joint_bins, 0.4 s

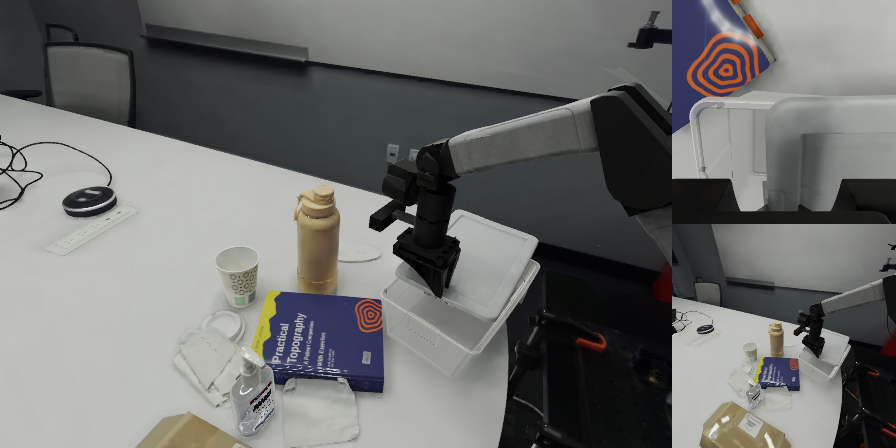R joints -22 138 106 -61 -1 -8, 371 -153 138, -3 4 -100, -25 -97 -3, 22. Camera 374 389 619, 30 -76 -57, -92 -40 4

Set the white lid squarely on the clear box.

136 126 122 133 128 140 0
